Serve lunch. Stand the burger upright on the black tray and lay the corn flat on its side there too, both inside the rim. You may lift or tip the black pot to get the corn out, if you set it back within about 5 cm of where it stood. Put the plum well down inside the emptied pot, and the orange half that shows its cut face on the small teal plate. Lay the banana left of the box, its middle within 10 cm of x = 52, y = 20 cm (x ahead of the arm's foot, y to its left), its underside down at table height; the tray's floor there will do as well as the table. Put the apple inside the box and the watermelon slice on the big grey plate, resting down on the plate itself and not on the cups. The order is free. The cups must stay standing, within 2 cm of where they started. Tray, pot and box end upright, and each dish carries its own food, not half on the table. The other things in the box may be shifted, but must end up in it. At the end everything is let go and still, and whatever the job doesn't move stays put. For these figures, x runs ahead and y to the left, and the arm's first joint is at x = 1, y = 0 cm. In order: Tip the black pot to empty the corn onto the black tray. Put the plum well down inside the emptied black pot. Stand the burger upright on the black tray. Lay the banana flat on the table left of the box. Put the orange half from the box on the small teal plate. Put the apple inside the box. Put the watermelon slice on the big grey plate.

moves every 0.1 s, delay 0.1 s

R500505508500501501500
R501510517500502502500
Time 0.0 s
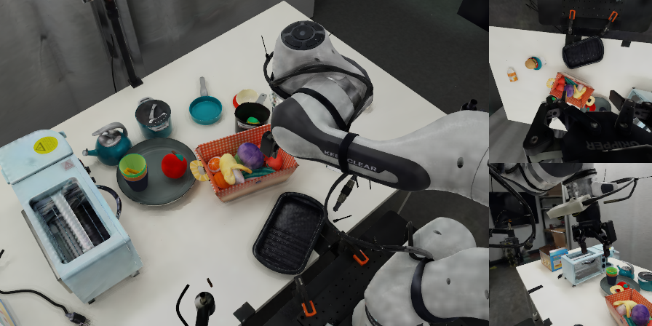C555 R525705408500599514434511426088e607630311

R501523536500505504492
R503534553500508506492
R505545569500510507487
R506553578500510507494
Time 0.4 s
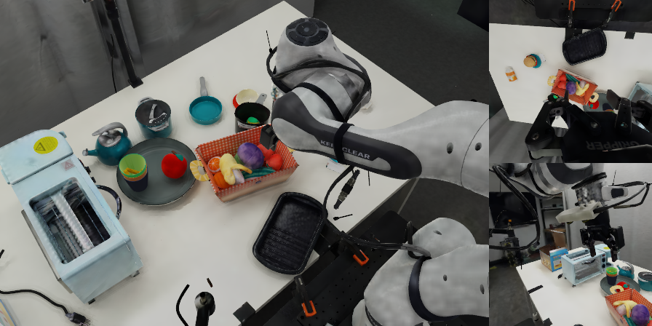C555 R524710417496599515430508429079e603628316

R506556582500510508488
R504555583500510508494
R502552584500510508487
R501550585501510508493
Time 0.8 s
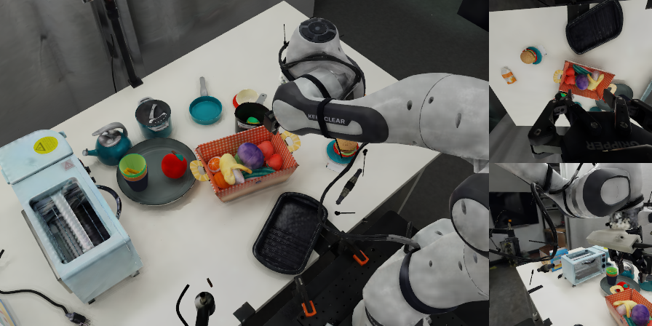C555 R526726439489598516422502438068e592625332

R500550587501510508488
R501551588502509508494
R500553589503509508488
R499554589503509507493
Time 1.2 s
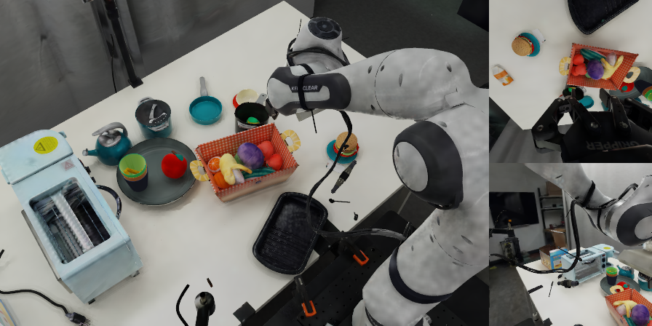C555 R527740462482596519416494447054e579626351

R495557587503509507488
R491559586504509507494
R486556577504508507491
R483553569504507506500
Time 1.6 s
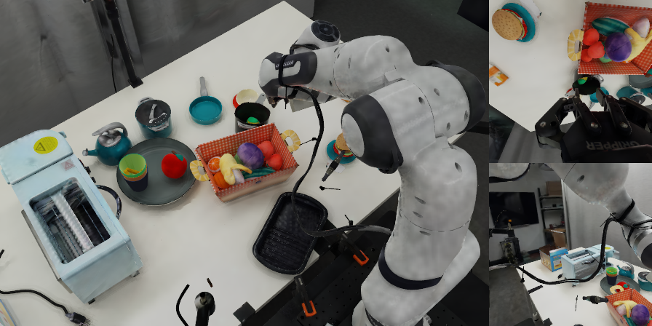C555 R526755484477594524411489455041e566635371

R483542553503505505493
R484531541503504504500
R489517527502502504500
R493506517502501503500
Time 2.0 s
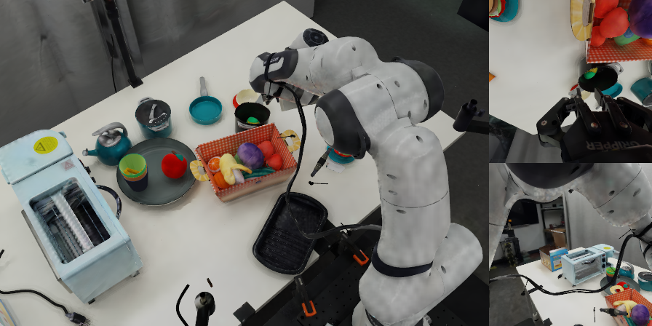C555 R522769498475593527409487461035e559646384

R497499510
R500497506
R500497504
R500499502
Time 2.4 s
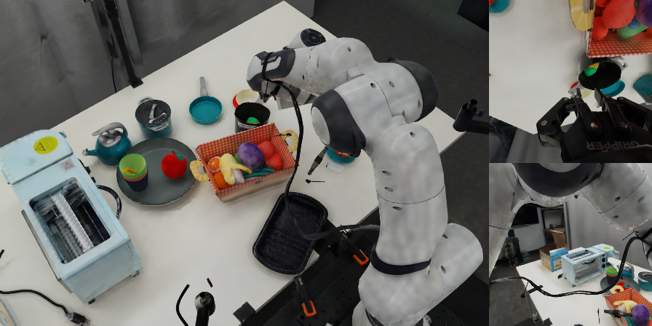C555 R521770501474592528409486461035e558649387

hold
hold
hold
hold
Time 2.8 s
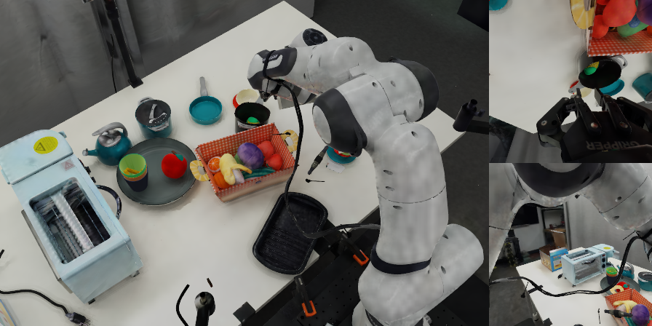C555 R521769501473592529409485461035e559649387

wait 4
R499510502
R497519504
R495534506
R493545509
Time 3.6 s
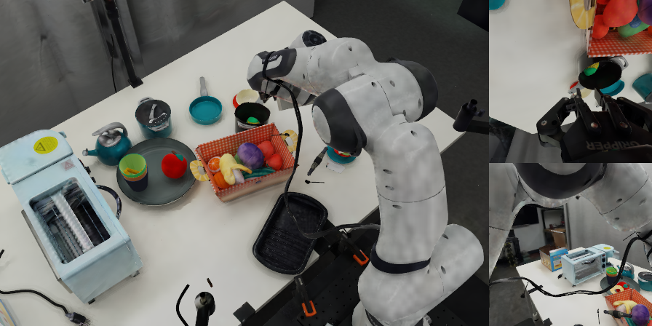C555 R520771501473592529409485461035e559650388

R494546510
R495543510
R496535509
R497527508
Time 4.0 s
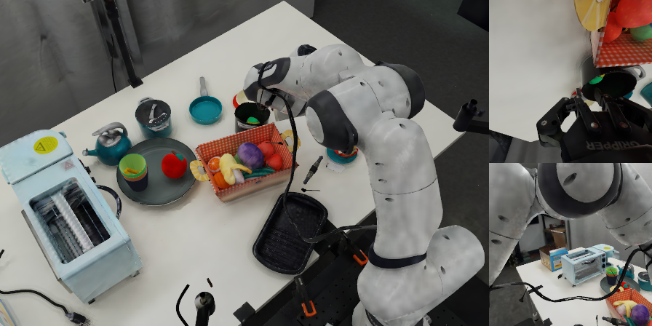C555 R519784502473592528409486461035e557657393

R497516507
R498508506
R498502505501500501465
R498499504500500500465
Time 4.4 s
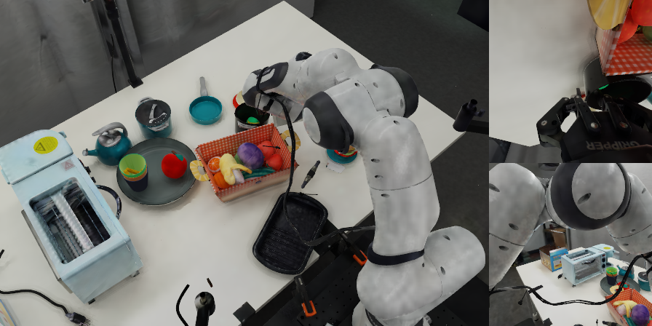C555 R519790503473592529409486461033e556661396

R498499503500500500468
R499499502500500500477
R499501501500500500486
R500502500499500500493
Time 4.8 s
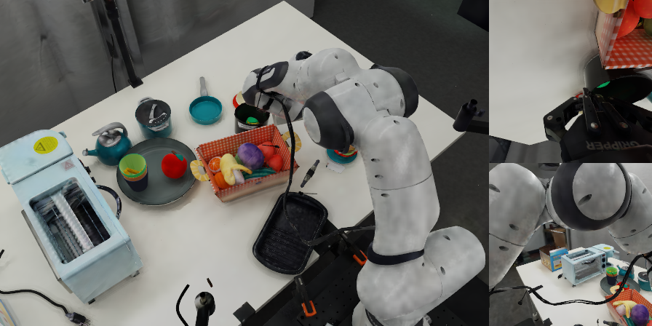C555 R519789504473592529409486461007e556661397

R500501500499500500494
R500501500499500500494
hold
hold
hold
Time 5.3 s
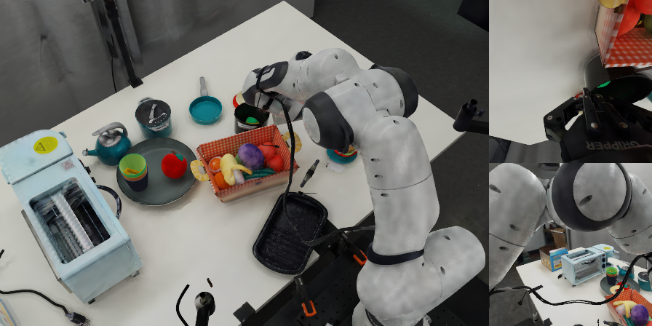C555 R518790504473592529409485461006e556662397

hold
R498493504
R496485508
R495462513
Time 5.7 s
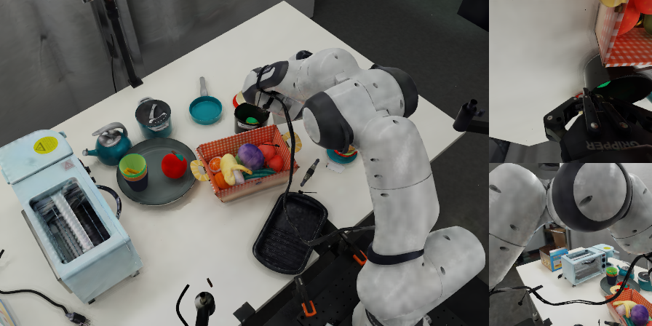C555 R518789504472592528409485461006e556661397

R494441515
R494428513
R494421508
R497432502
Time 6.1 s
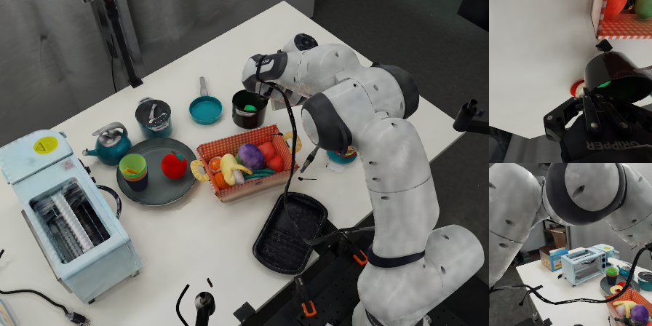C555 R516777510473592529409485461006e556659394

R499447498
R501468495
R502484494
R502492494
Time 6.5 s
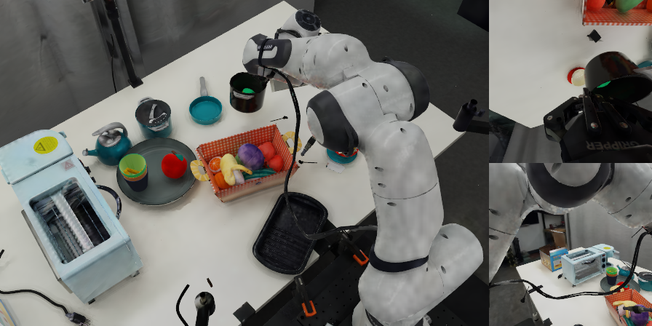C555 R515763512472592529409484461006e557653390

R502495494
R502495494
R501495494
R502495495
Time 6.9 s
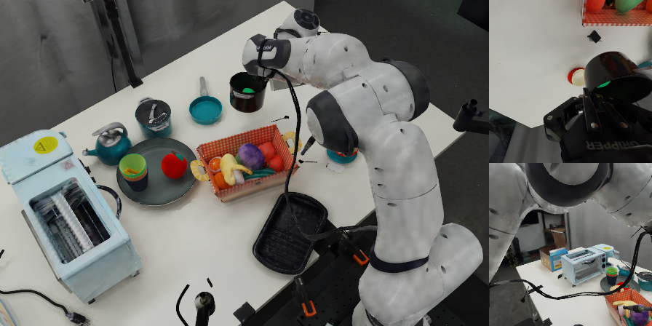C555 R515762511473592529409485461006e557653390

R502496496
R502497497
R501499499
hold
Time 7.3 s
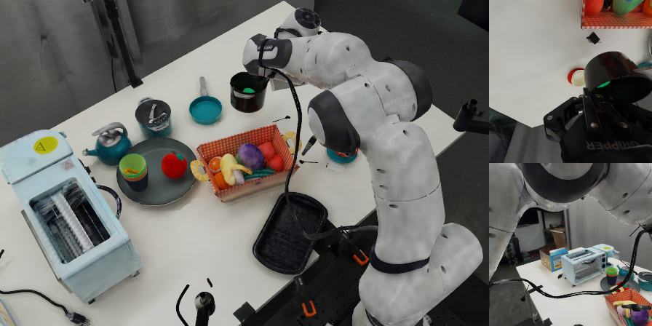C555 R516761510473592528409485461006e557651389

hold
R499501502
R499501502
R499501502
R499501502
R499501502
R499501502
R499501502
R502496497500496498494
R505492492499491496494
R510483483497482491494
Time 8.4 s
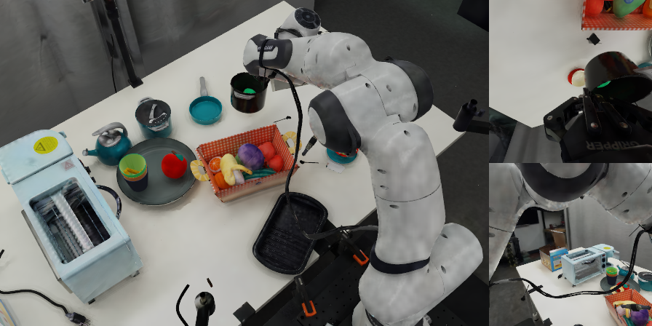C555 R516761510474592528409486460006e558651388

R514474475496474488494
R516465469497468485494
R516460466497465484494
R513461461499464483494
